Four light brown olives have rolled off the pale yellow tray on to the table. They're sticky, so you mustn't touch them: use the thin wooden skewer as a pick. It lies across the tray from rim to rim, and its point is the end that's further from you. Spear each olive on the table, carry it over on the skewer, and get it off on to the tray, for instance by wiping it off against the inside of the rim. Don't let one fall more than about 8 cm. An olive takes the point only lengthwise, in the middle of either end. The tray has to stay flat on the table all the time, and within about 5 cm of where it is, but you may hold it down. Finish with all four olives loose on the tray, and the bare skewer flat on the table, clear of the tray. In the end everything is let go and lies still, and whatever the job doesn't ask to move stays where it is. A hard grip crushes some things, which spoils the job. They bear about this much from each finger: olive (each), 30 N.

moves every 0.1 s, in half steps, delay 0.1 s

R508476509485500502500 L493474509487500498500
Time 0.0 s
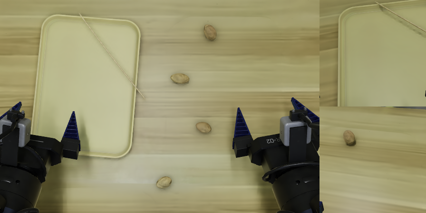C586 R548680263484555582598501518104e566641146 L443684262513558580598504482103e427641145

R515450517472500503500 L488446519472498496500
R520420534472502503500e573524643 L484416535472498496500e425524633
R521424532469502502500e579508665 L484414535471498494500e419510657
R522422533469502502500 L481416535469498495500
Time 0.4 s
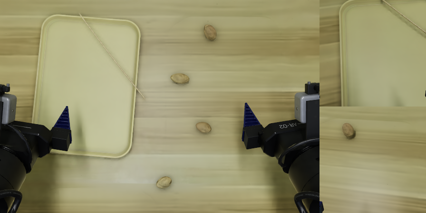C586 R551670266483574565598508516104e575642167 L440674265515576563599495484103e419643165

R521424532468504505500 L484416535469496495500
R524426532468504505500e574430656 L481420535468494493500
R524428532468504505500e616380633 L481422535468494493500e389388638
R529432529466506502500 L474424531466492494500e384358613
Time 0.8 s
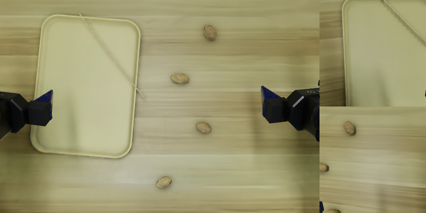C586 R554655271480587545598517510104e588631197 L438657270519588544598485489103e406633196

R525434527464506503500 L475428529466492497500
R521434527465506504500e542368582 L480428528466492494500
R525434527465508504500e525370569 L481428527465490493500e475372571
R523434526465510504500 L479430527465488493500e487374561
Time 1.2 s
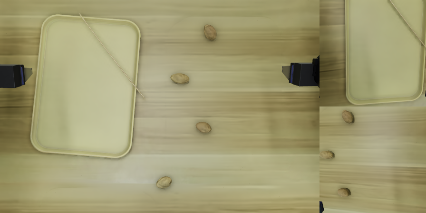C586 R558642276478595522598522501104e600606215 L434643275521595521598478499103e393608214

R522434524466512506500 L480430528468488493500
R514462515480508502500 L488458519482492497500
R510488508495504499500 L493486509
hold
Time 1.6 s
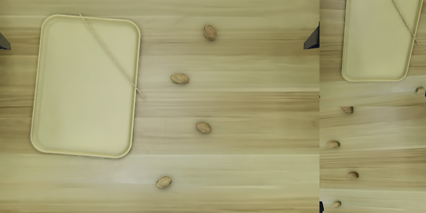C586 R561634279477597509597523492104e599590223 L432634279523597509597476507103e393592222

hold
hold
hold
R474514504504494500460 L504526495507504503460
R450530509509490499460 L508552493514510503460
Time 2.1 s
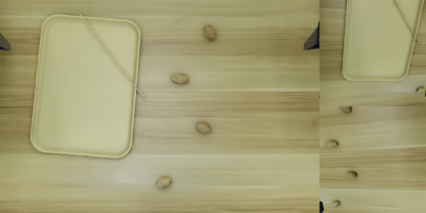C586 R560634279477597510597523493097e599591223 L432635279523597509597476507097e393592221

R445536509510490501460 L507554491514510503460
R450536509512490500460e502498499 L508554493515510505460e469500463
R444538512511490498464e503492501 L510560494517512506460e467496459
R444540508510488497480 L508572486516512507460
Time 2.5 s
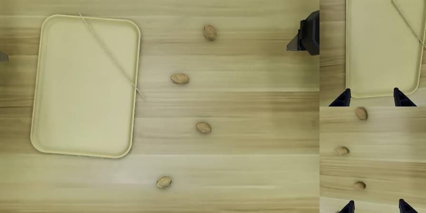C586 R548642282476596516597523503030e597594224 L434648278521596520598480496027e388597214

R439538511513488499493 L511572487517512506473
R437538512514488501500 L511570487516512504490
R438540509512490500500 L511568487516512504500
R440540508510490501500e480516510 L512568488516512504500
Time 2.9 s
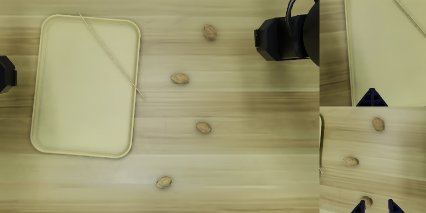C586 R536650285475594523597522513024e593597226 L435662276519593530598485487000e384602206

R440540508510488501500e480518510 L515568486516512504500
R442538511512490500500 L515570486516510504500
R437538512513490502500 L515570486516510504500
R438540509513488502500 L517570485517510501500
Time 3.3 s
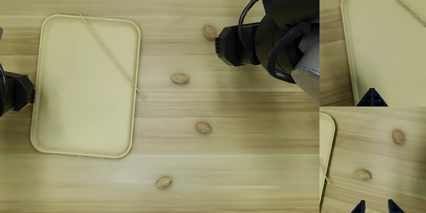C586 R523657287473592529595521523024e588602228 L437676275518589541597491478000e384608199

R440542508512488500500 L517568485517510501500
R438540509510490501500 L514568485515510502500
R438540509511490503500 L515566486515510502500
R441540510513490502500 L513568487514508501500e519550454
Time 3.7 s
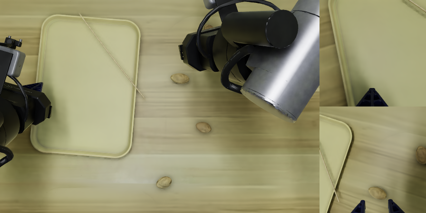C586 R512664289470589534593520531024e583607229 L440687274519584550596496471000e385615192

R442542509511490503500 L509558488512506500500e519542458
R441542510511490503500 L502546492509504499500
R443540510511490503500 L501538497510504501500
R440540508511490503500 L502526496
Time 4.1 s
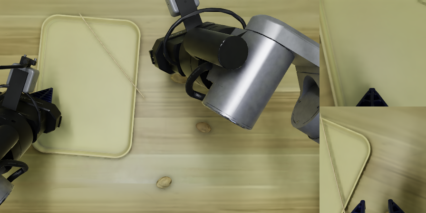C586 R498673292465585540590518541024e574613230 L441699272521579558594500466000e388622185

R441542510511490503500e456536493 L502510496
R440542508511490503500e454534493
R442542509509492504500
R442542511511490503500
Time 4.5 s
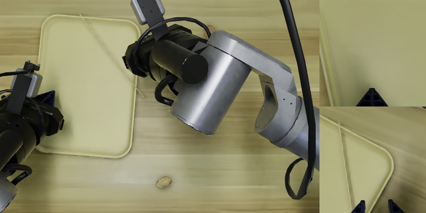C586 R485680295460580545586516548024e566619229 L441700272521579557594500466000e388624184

R443542510511490503500
R447540508509492504500
R454536509507494503500
R462532506507494503500
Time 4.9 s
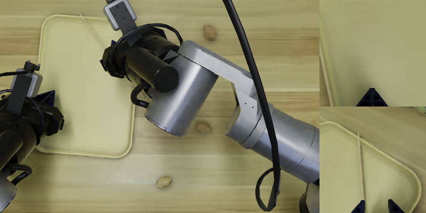C586 R475687297455576547583515554024e558622228 L441700272521579558594500466000e388624184

R469526507507494503500
R478518506
R486518504504498500500
R489514504505496501500
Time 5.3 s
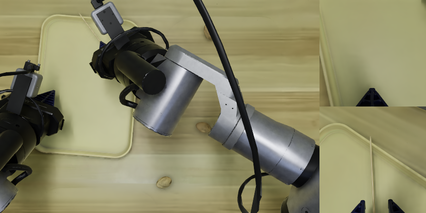C586 R469692298453573549580513558024e552623227 L441700272521579558594500466000e388624184

R488514500
R495516499503498501500
R492514498
R493516500504498502500e498496504
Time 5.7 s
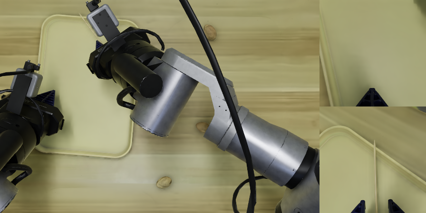C586 R467694298451572550579512560024e551624227 L441700272521579558594500466000e388624184

R492514502e499494505
R498510504503498501500
hold
hold
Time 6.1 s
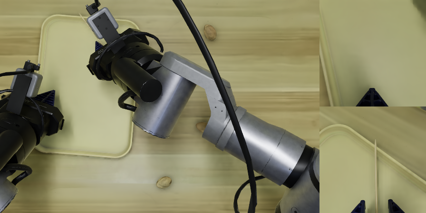C586 R466696299450570551578512561024e550623227 L441700272521579558594500466000e388624184

hold
hold
R493518500 L499514498
R489532502 L498528497
R495530503 L499528494
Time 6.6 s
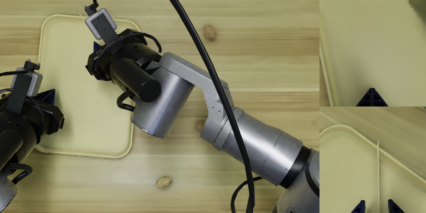C586 R464699299449570550578512562024e548624227 L441702273521578558594500466000e389624183

R500524504499500498491 L499524491
R498520504500500500491 L500520496
R497518502500500500494 L499522494
R501512502 L500514496
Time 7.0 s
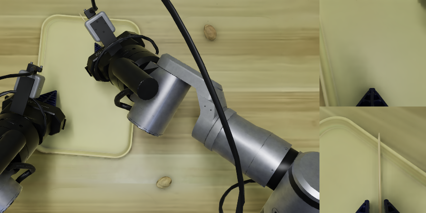C586 R463704299449570550578513562015e544624226 L441706272521578558594500466000e390626183

R502510503 L501510495
R499510503e492490507 L502510496
R500512500e492490507 L501512495
R502506503 L500508496
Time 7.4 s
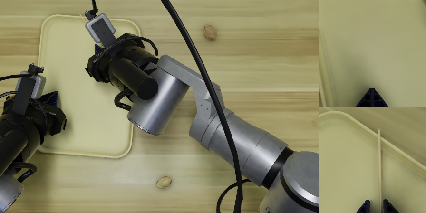C586 R463706299449570550578513562015e542624226 L441707272521579558594500466000e391627183

R504502502502502499485 L500510496
R498498501500500500485 L502512496
R499500498500500500495 L501510495
L499510491
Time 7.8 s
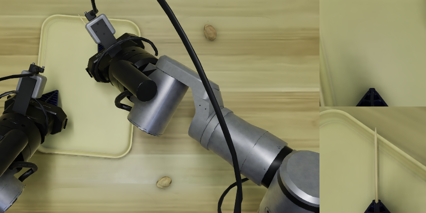C586 R464706299450570551578512561002e542623226 L441708273521578559594500466000e391627183

L499510491
L499510491
L499510491
L498510489
L498510489
L498510489
R504472500 L498510489
R508442498499500498499 L498512489
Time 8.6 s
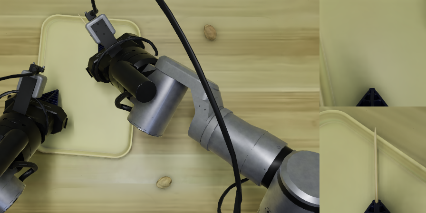C586 R464705299450571550578512561001e544623227 L441708273521578559594500466000e391627183

R503446501 L498512489
R522466494501500497499 L498512489
R554480489 L498512489
R567486488500502496499 L498514489
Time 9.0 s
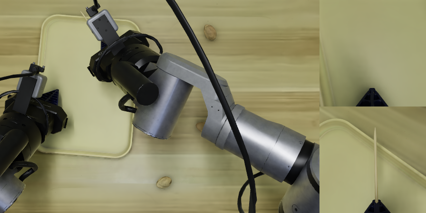C586 R471697298452572550579510560001e553621228 L441708273522578559594500466000e392627183

R564490486498502497499 L498514489
R562492484498500497499 L497514488
R571496486500502496499 L497514488
R541498490 L497514488
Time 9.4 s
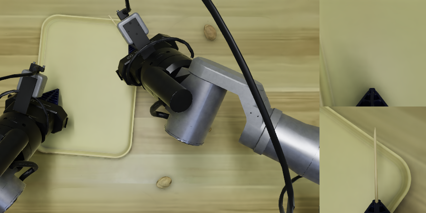C586 R485696295456574551580508559001e566621227 L441708273522577559594500466000e392627183

R538496489499500498499 L497516488
R555494486498500497499 L497516488
R576498487499502494499 L496516486
R541498490 L496516486
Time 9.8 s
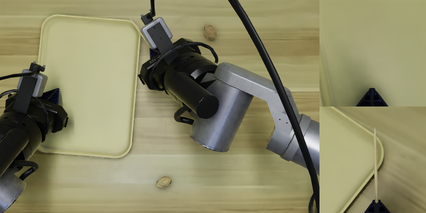C586 R494696293458575550581506558001e574619225 L442708274522577560594500466000e392628183

R538496489 L496516486
R553494487499500498499 L495516484
R576498487497502495499 L495516484
R539496491e528498484 L496516486
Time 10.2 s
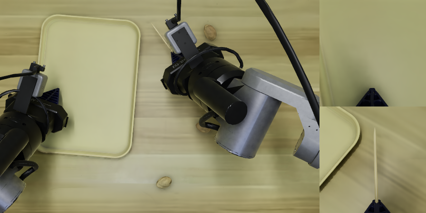C586 R507695290460577550582505558001e584617222 L442708274522577560594500466000e392628183

R539496491501500497499e527500479 L495516484
R552496485499502498499 L495516484
R573498487499502494499 L495516484
R540496493 L495516484
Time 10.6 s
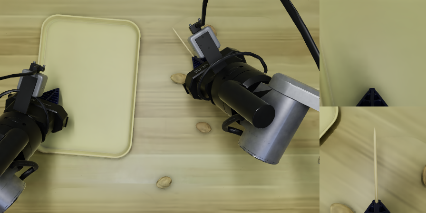C586 R519695288463579550582503556001e591615218 L442708274522577560594500466000e392628183

R539496491 L495516484
R550496486499500498499 L495516484
R563498488 L495516484
R539496491499500498499 L495516484
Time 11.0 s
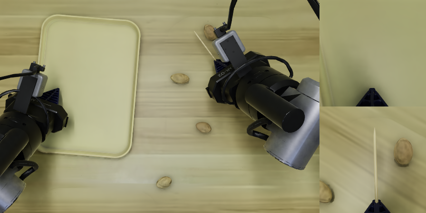C586 R528695286465580549583502556001e598611215 L442708274522577560594500466000e392628183

R534496494 L495516484
R526496494499500498499 L495516484
R523498496 L495516484
R517498497e509500488 L495516484
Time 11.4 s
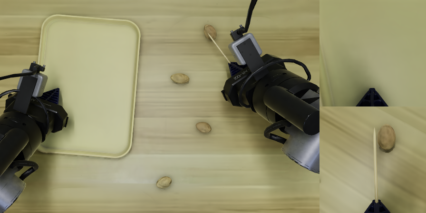C586 R534694285466580549583501556001e601608212 L442708274522577560594500466000e392628183

R517500497e507502489 L495516484
R514500496 L495516484
R512498497499500498499 L495516484
R511498498 L495516484
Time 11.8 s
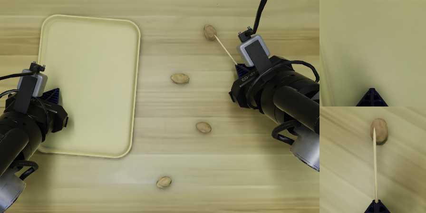C586 R537694284467581549583501556001e603608211 L442708274522577560594500466000e392628183

R511498498 L495516484
R507496500 L495516484
L495516484
L495516484
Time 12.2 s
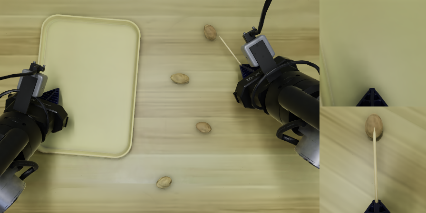C586 R539694284467581549583500556001e603607210 L442708274522577560594500466000e392628183

L495516484
L495516484
L495516484
L495516484
L495516484
R500516493496502498499 L495516484
R503530486492504495499 L495516484
R503538489494504494499 L495516484
R504536495 L495516484
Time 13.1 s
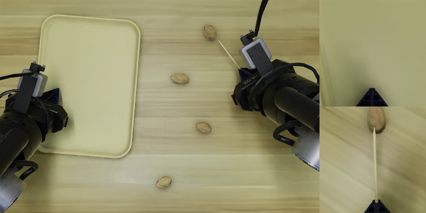C586 R539698282470583547584500555001e602609211 L442708274522577560594500466000e392628183

R500532500 L495516484
R496526505 L495516484
R491514512 L495516484
R492504514 L495516484
